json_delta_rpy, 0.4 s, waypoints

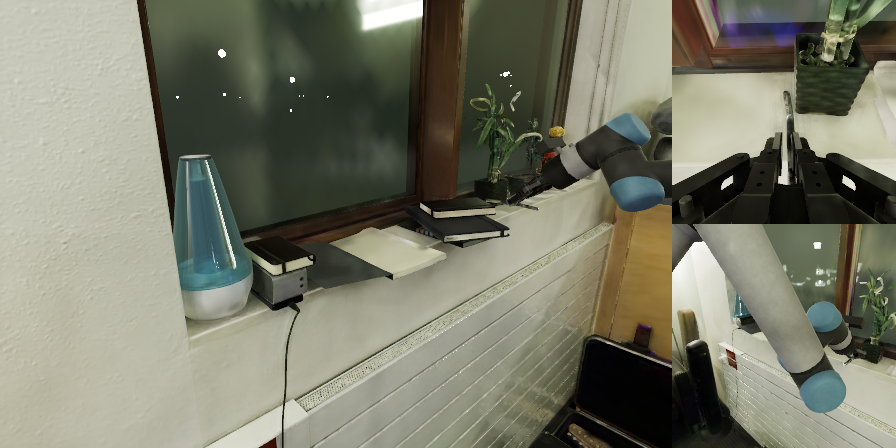R 704 -238 37, 77 -1 -64, -2 -100 0, 8. Camera 239 743 288, 74 -60 -30, -64 -77 -2

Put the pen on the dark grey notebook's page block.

{"arm": {"position": {"x": -21.6, "y": 126.3, "z": 101.7}, "rotation": {"roll": 0.0, "pitch": 0.1, "yaw": 0.0}, "grip": 0.00}}
